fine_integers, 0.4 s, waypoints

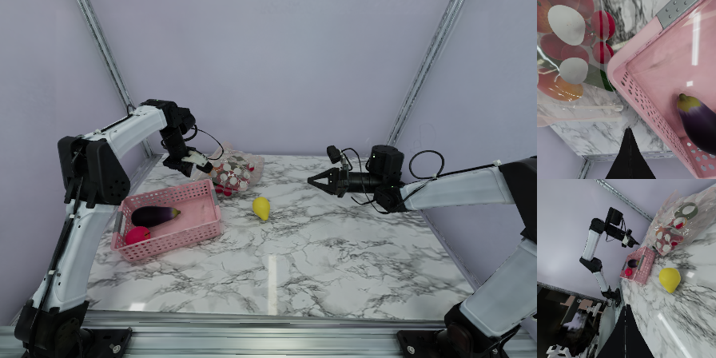R 343 -130 201, 16 98 -10, 46 -17 -87, 0. L 477 288 108, 7 -2 -100, -96 27 -8, 0. Camera -90 2 574, 76 -1 -65, 0 -100 2
34263,-12955,20136,-16727,-2807,-4998,0,47683,28786,10823,-18738,24641,-982,0

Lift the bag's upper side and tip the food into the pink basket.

34270,-12952,20130,-16725,-2811,-5001,0,47779,28787,10383,-18871,24617,-867,0
